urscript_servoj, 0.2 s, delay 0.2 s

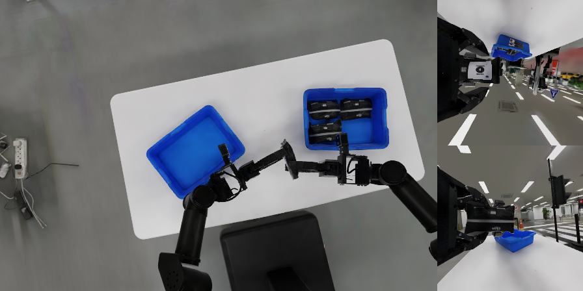R joints -22 -39 39 -78 -118 51 22, 414 -21 203, 26 96 -4, -10 -1 -99, 65. L joints -36 31 -50 -63 121 52 -26, 462 -19 203, 27 -96 0, 11 4 99, 88. Camera 459 209 1233, 7 -1 -100, -21 -98 0
servoj([-0.3898, -0.6873, 0.6821, -1.3658, -2.0674, 0.8835, 0.3894]) # right
rq_move(95) # right
servoj([-0.6251, 0.5405, -0.8729, -1.1035, 2.1047, 0.9057, -0.4571]) # left
rq_move(38) # left

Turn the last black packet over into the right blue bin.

servoj([-0.2624, -0.8183, 0.6079, -1.5368, -2.3116, 0.7663, 0.1082]) # right
rq_move(137) # right
servoj([-0.5995, 0.6105, -0.8568, -1.1741, 2.1032, 0.9006, -0.4403]) # left
